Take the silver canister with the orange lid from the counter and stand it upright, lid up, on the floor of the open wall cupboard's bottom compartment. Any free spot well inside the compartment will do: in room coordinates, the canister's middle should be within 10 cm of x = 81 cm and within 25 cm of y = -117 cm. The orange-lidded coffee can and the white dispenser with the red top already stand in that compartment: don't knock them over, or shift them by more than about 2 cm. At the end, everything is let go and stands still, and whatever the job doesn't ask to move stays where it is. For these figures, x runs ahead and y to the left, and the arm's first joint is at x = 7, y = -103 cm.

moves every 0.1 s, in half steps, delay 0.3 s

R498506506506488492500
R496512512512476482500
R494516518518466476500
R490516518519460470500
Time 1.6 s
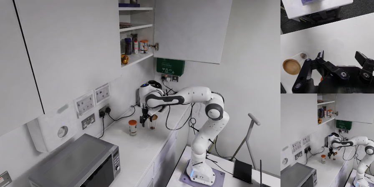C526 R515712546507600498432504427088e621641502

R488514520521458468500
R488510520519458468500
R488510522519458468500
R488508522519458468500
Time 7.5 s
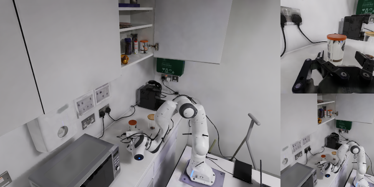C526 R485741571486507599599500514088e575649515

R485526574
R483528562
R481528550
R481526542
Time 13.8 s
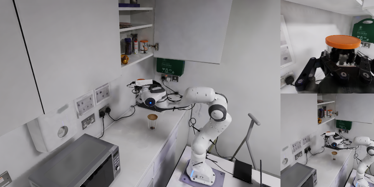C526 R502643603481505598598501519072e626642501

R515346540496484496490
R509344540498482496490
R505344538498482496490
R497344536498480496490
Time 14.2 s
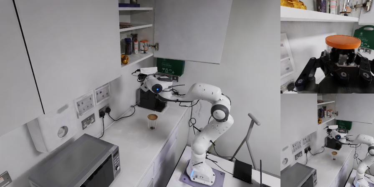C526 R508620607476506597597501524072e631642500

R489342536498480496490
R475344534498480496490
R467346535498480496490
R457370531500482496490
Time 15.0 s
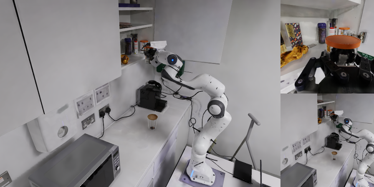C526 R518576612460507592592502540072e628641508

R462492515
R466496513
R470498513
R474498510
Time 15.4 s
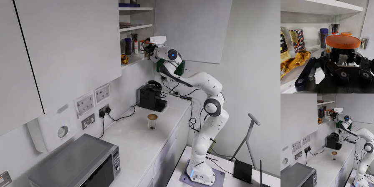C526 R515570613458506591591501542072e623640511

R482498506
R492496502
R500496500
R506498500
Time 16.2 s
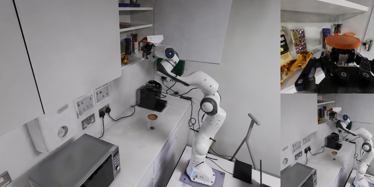C526 R511569615458507590590500543072e619640514

R502504496
R502504496
R502504496
R502504498
R502506498
R502506498
R500504498
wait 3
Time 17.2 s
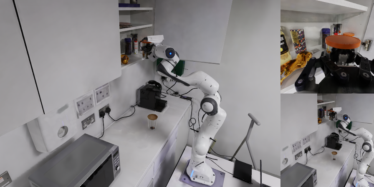C526 R511569615458508590591500542072e619640514

hold
R478500520
R459502543
R439504563
R445496559
R437488565506502502490
R433482569506502502490
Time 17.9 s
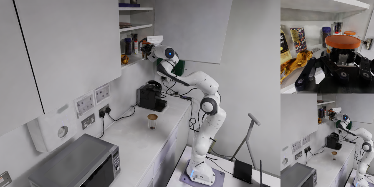C526 R510571616457509590590500543072e618640514

R427478577506500502490
R443476563508502502490
R441476567510502502490
R439476569510502504490
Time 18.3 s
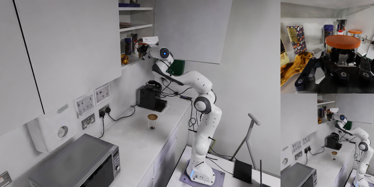C526 R502574624457511590590500543072e609640518

R441478571508502504490
R451476563508504502490
R455478557510504502490
R461480549510504502490
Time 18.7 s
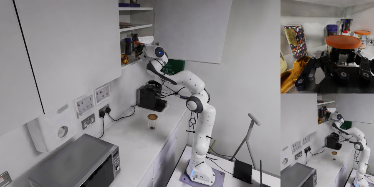C526 R494575632456511589590501544072e599642523

R467482547510504502490
R471484543508504502490
R481482534508504502490
R486488528508504502490
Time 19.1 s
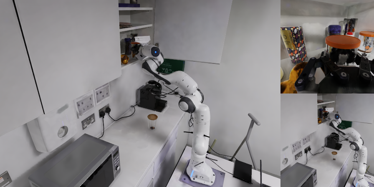C526 R487575638456511589590501544072e589645528

R490494524506504502490
R492500522506504502490
R494498522506502502490
R496504522504502502490
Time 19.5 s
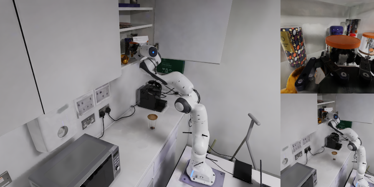C526 R484575641456510589590500544072e584648532

R496508520
R496508520
R498508520
R498508520
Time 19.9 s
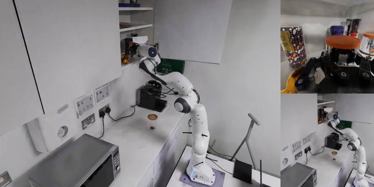C526 R484575641456509590590500544072e584648532

R498508520
R498508520
R498508520
R498508518
R498508514
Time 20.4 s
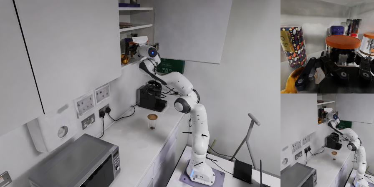C526 R484575641456509589590500544072e584648532

R498508510
R498508506
R498508504
R498508504
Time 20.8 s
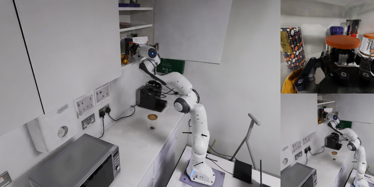C526 R483575643456507590590500544072e583649533

R498508502
R498508502
R498508502
R498508502
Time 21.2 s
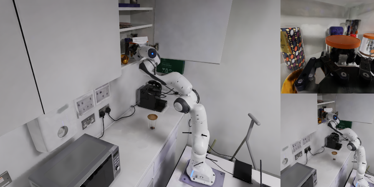C526 R484575643457507590590500543072e583649533

R498508502
R498508502
R498508502
R498508502500502498516
R498508502500502498516
R498508502498502498516
R500502498498500500510
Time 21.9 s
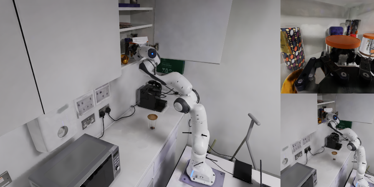C526 R484575643457507590590500543072e583649533

R506488492
R510482490
R510484490
R508488492
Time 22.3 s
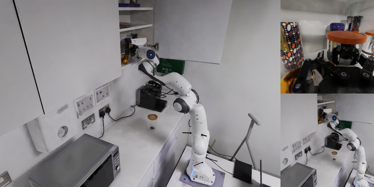C526 R482578645458508590591499542088e583649533

R504494494
R498500496
R496504496
R507502470
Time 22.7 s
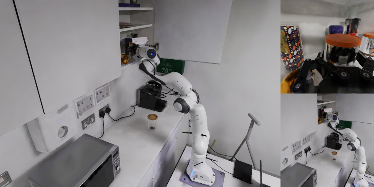C526 R484576644458507590591500542088e583649533

R519500444
R527500430
R539496417
R544496413
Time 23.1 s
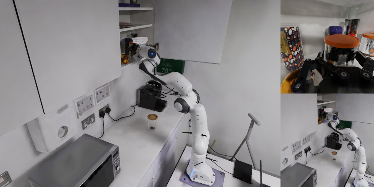C526 R484575643458507590591500542088e584648532

R545498415
R533506435
R533482429
R535458421
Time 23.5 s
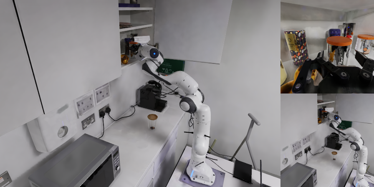C526 R489571632458506591591501542088e592644526

R527462438
R517474458
R508490484504500494500
R500500498506502494500
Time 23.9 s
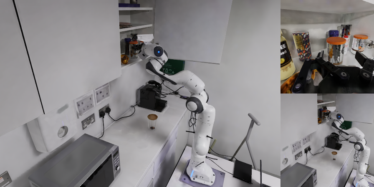C526 R494567622457508590590502543088e599642522

R496502502506502494500
R494502500
R494502498
R496500498
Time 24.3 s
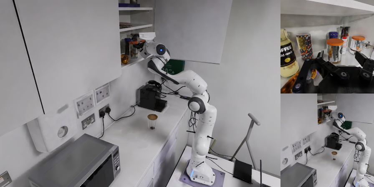C526 R496565618457508590590502543088e601641520

hold
hold
hold
hold
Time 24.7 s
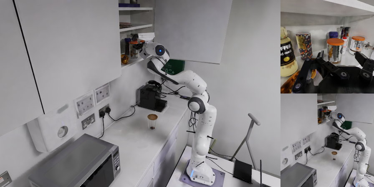C526 R495565618458507590591500542088e601641520

hold
hold
hold
hold
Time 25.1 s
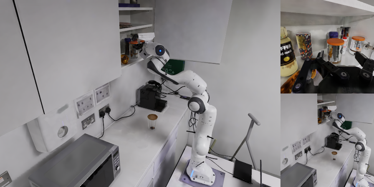C526 R495565618458507590591500542088e601641520

hold
hold
hold
hold
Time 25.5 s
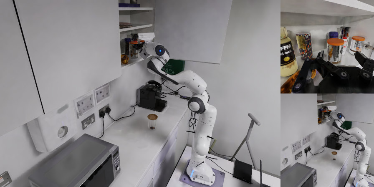C526 R495565618458507590591500542088e601641520

hold
hold
hold
hold
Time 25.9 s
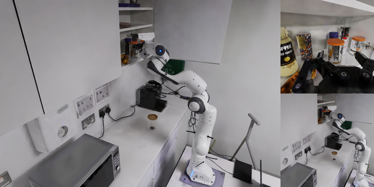C526 R495565618458507590591500542088e601641520

done
